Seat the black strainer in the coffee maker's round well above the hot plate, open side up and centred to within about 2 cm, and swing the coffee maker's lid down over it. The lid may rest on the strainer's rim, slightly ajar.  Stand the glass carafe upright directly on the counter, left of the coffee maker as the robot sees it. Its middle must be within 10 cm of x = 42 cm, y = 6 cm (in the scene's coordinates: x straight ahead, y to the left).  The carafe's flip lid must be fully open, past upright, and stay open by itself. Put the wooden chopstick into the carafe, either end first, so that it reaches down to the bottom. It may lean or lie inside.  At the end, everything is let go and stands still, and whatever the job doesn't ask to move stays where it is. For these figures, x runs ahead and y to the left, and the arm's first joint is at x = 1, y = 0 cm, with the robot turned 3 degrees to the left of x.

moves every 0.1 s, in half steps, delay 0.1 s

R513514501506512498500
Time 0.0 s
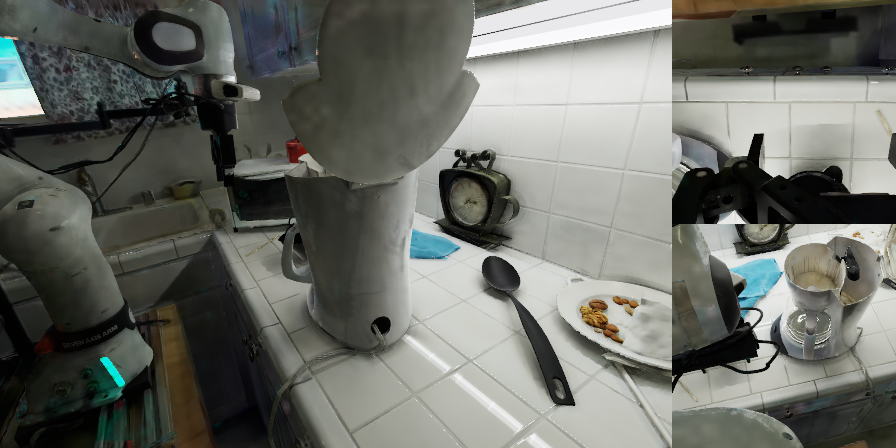C522 R433548426493599489453506588089e341468363

R524526501513522494500
R550552503525546491487
R567572504537562487487
R575584501543574486481
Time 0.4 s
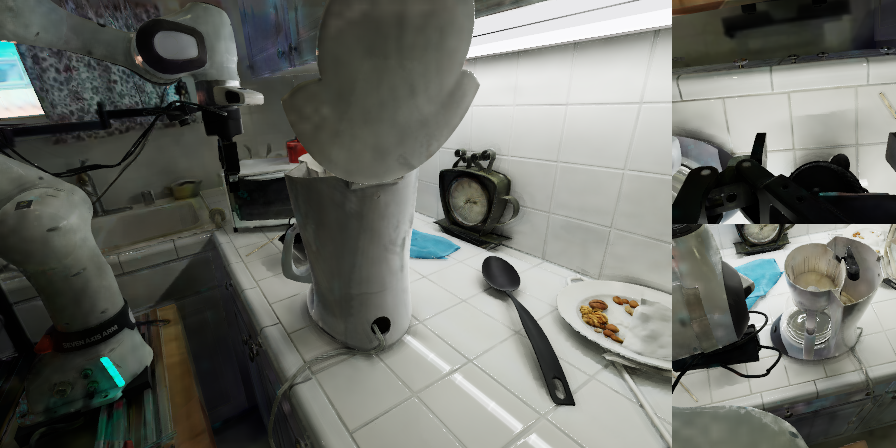C522 R436550426494600494461503592086e341468363

R578590499545578485491
R578588501545580485483
R578588501545580485492
R572580500540574488487
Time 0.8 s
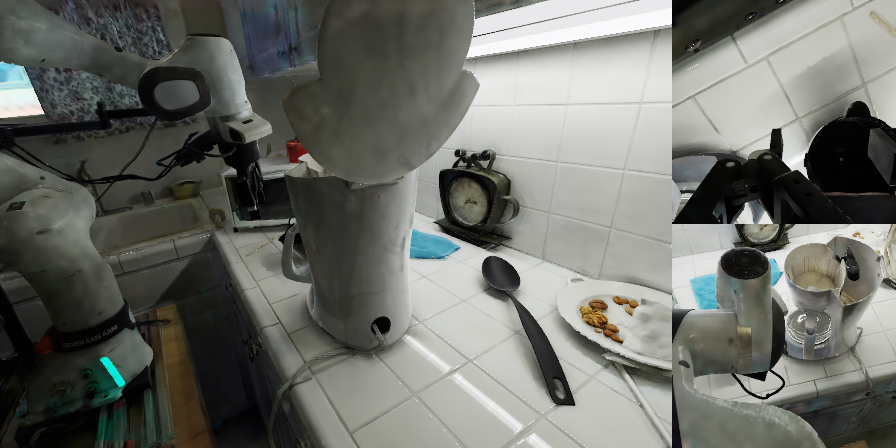C522 R450565427507598520501480598062e341468366

R568574498536568488494
R554556498526552492493
R540542500518540495500
R524522503513524498500
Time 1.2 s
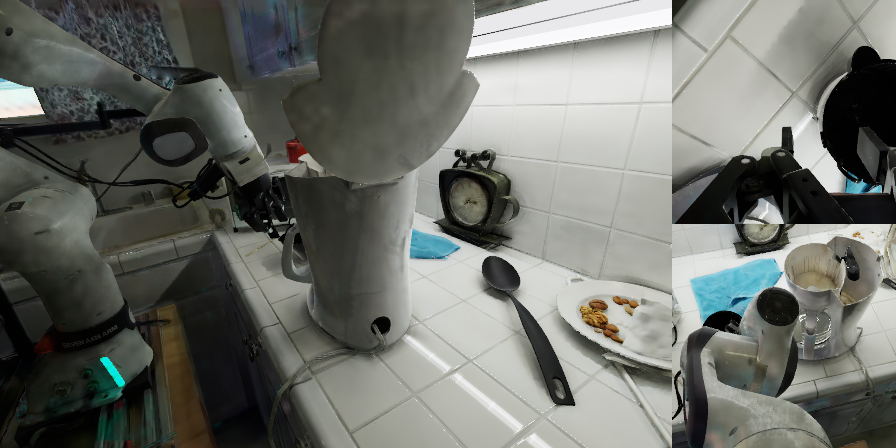C522 R459575427521592532528463589051e346465367

R514510507509514499500
R507502507507508500500
R504498507504506499500
R504498507
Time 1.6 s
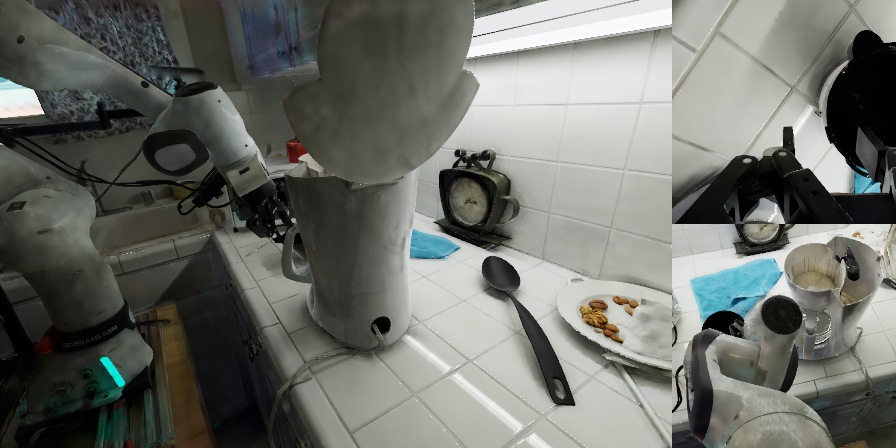C522 R461577427524591533534460585050e349464368

R503500505
R503500505
hold
hold
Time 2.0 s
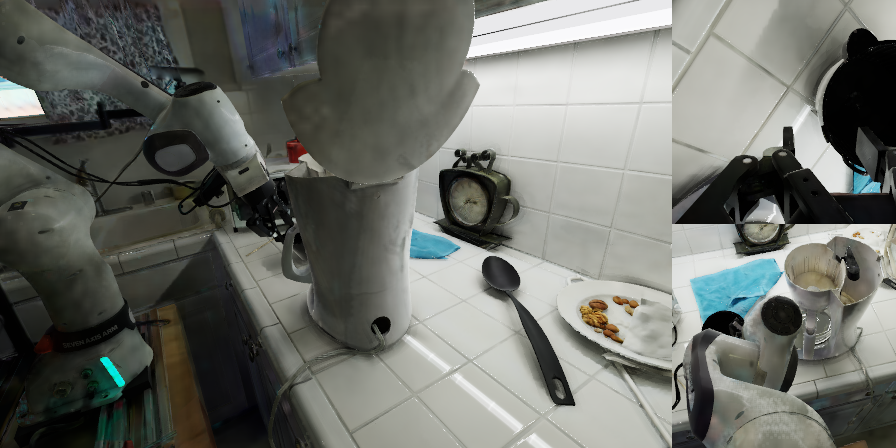C522 R462577427525591534535459584050e349464368

hold
hold
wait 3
R504510509500498500500
R508522516501496497500
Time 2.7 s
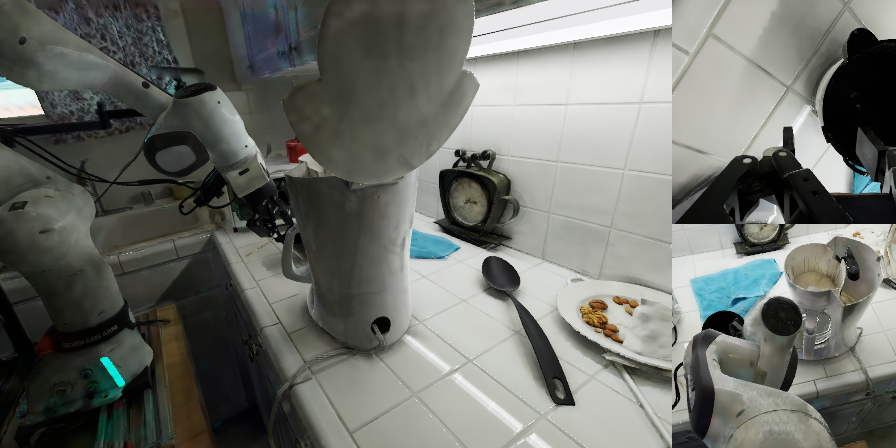C522 R462577427525591534535459584050e351464368

R516544528502492496500
R520560534501490494500
R522570529498490497500
R523570523496492498500
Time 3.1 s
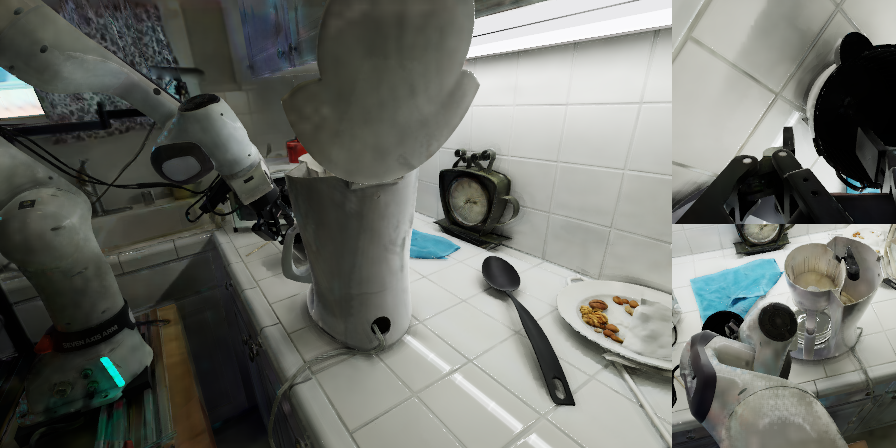C522 R463582432527589537534456583050e359462368

R523554516496494501500
R524536515497494499500
R522516512497494499500
R518504509499494498500
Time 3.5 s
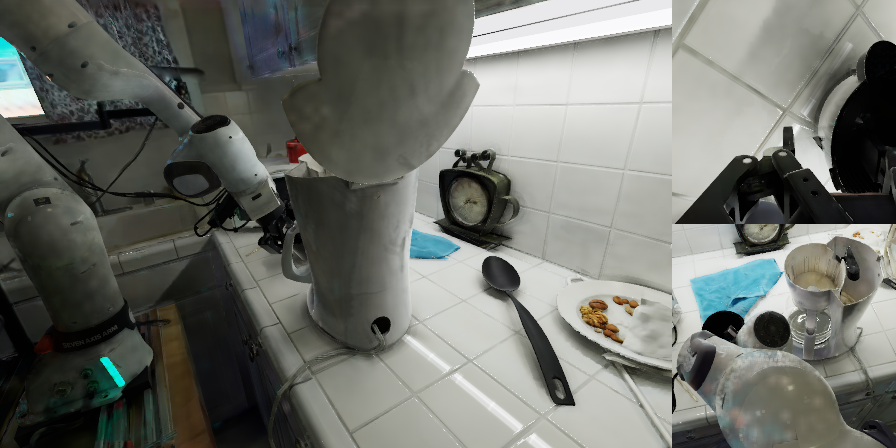C522 R464591434526590536533457584050e371460372

R515496504499494498460
R512494504501496497460
R509494503501496497460
R509494503501494497464
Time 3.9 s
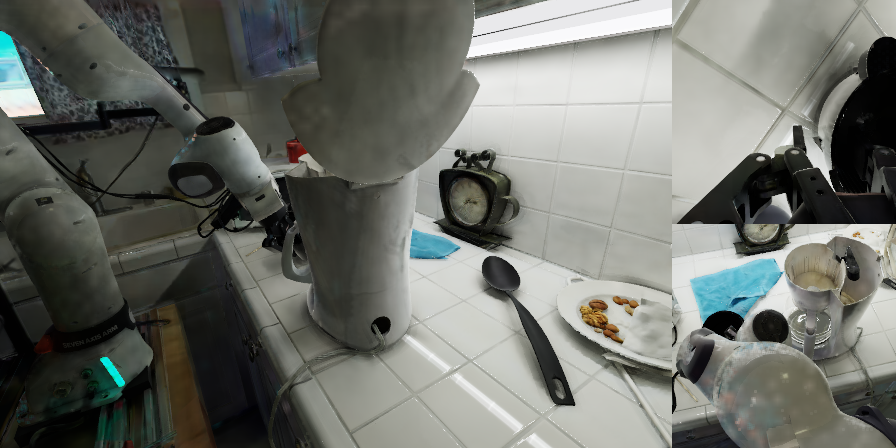C522 R465592434526590535533458584032e373460373

R508494504501496497474
R505496504500498500484
R501500502500498500493
hold
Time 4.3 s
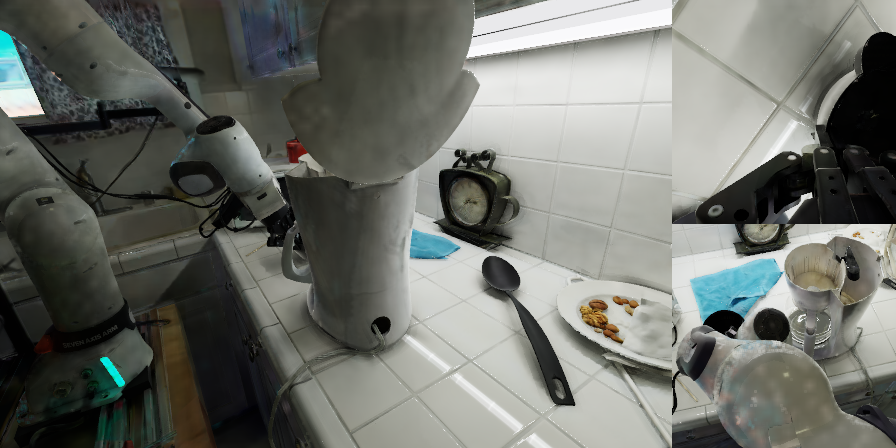C522 R466591435526590536531457585004e373460373

hold
hold
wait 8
R494472499
R491444497
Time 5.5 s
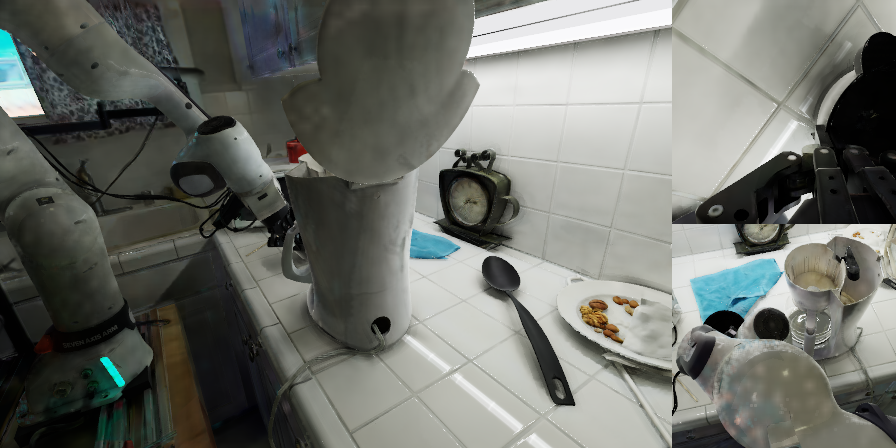C522 R466591435526590536530457585004e372460373

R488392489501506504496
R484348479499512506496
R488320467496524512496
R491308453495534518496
